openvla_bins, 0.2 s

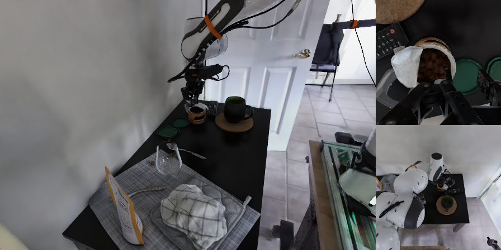R 23 -100 939, 0 84 54, -62 42 -66, 39. Camera 545, -3 -84 -54

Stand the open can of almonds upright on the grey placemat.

128 128 128 127 128 128 115
